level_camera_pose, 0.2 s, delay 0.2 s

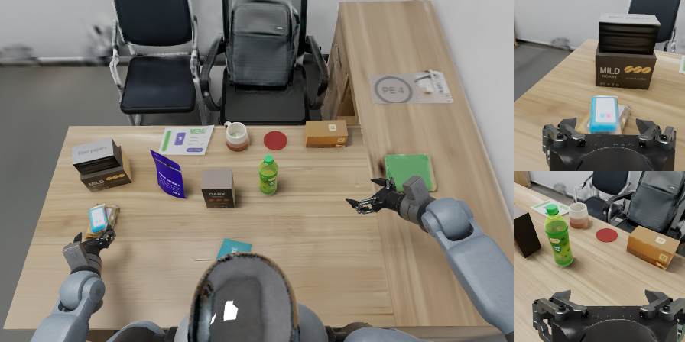R 290 982 499, -46 66 59, 79 0 62, 103. L -525 1096 423, -29 57 77, 94 0 35, 85. Camera 1197, -1 87 50, 100 1 0
R573745375454566559579500562103 L369774356471557577594500535085

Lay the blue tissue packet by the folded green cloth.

L367779361471557577594500535085
